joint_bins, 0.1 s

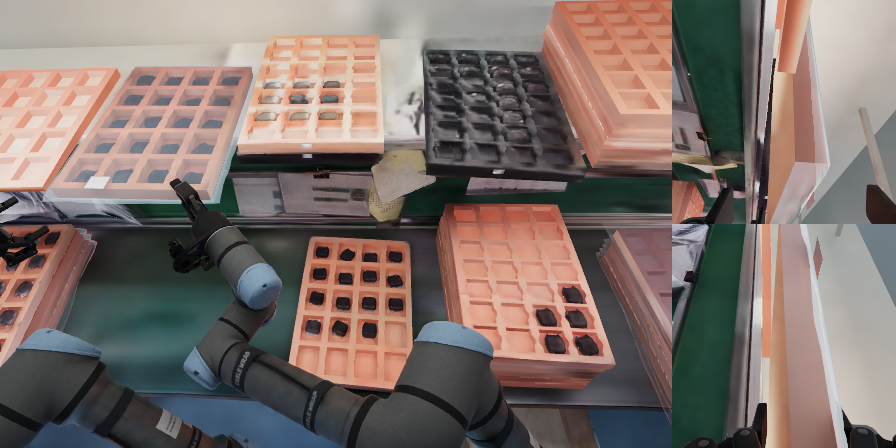R joints -26 -130 -64 19 70 -94, 602 395 523, 73 68 9, -8 -4 100, 46. L joints -20 -138 -21 -213 24 93, 544 697 516, 72 -69 8, 2 14 99, 88. Camera -4 1 1138, 64 7 -76, 5 -100 -5

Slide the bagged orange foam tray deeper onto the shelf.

126 126 132 126 130 128 14 128 128 128 128 128 128 255
